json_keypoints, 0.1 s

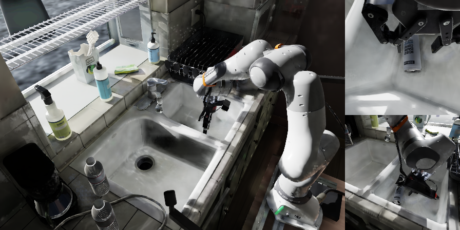R 466 -180 -100, -12 41 -91, 22 -88 -42, 73. Camera 109 718 907, 39 -62 -68, -85 -53 -2
{"arm": {"points": [480.7, -228.9, 8.4, 456.1, -138.9, -80.4, 476.4, -220.9, -120.0]}}

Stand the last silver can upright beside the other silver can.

{"arm": {"points": [478.2, -226.5, 2.9, 454.4, -135.4, -85.0, 475.5, -217.4, -125.6]}}
